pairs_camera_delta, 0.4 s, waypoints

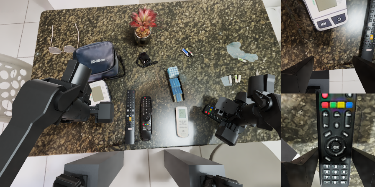R 325 102 571, 2 28 96, 58 -79 22, 44. L -172 78 512, 3 30 95, 100 -1 -3, 59. Camera 655, -2 -28 -96

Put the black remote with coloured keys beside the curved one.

R: position x=-112 y=-1 z=-4 rotation rx=+0.4 ry=+7.1 rz=+26.0 grip=-15 | L: position x=+0 y=+0 z=+0 grip=+1
